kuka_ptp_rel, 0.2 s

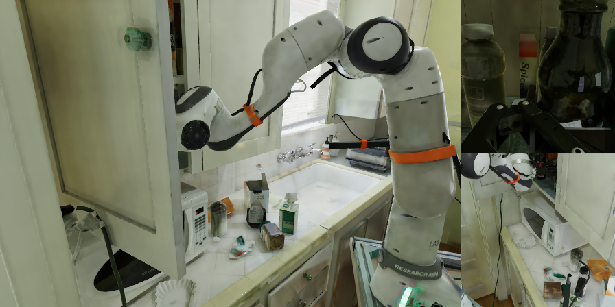R joints -20 15 30 -107 -118 129 -56, 783 -28 511, 83 -55 -10, -55 -83 1, 63. Camera 251 682 684, 30 -91 -30, -95 -31 0

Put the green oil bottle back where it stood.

PTP_REL {A1 -0.26, A2 -1.22, A3 -0.02, A4 -1.33, A5 -0.14, A6 0.98, A7 0.63}
GRIP(24.4)
